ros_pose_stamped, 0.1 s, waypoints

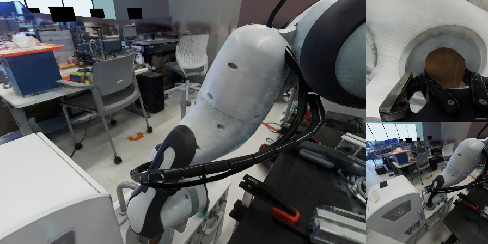R 592 220 9, 14 17 -98, -41 91 10, 58. Camera 270 427 631, 57 -65 -49, -75 -66 0
pose: {position: {x: 0.5924, y: 0.2202, z: 0.0088}, orientation: {x: -0.206, y: 0.972, z: 0.068, w: 0.085}}
gripper: {position: 0.0584}

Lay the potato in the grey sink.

pose: {position: {x: 0.5918, y: 0.2201, z: 0.0100}, orientation: {x: -0.206, y: 0.973, z: 0.069, w: 0.083}}
gripper: {position: 0.0181}
